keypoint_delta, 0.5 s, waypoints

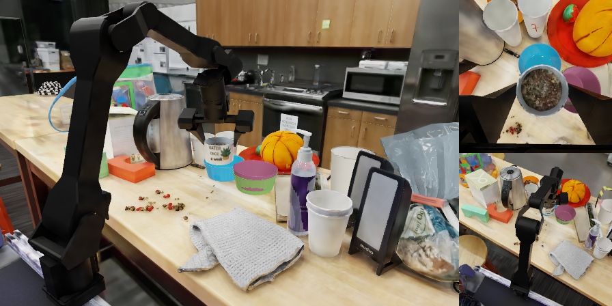R -29 234 765, 7 92 40, 98 0 -18, 78. Camera 357, 0 33 94, 100 0 0

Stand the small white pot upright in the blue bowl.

R512509558505501500496500502
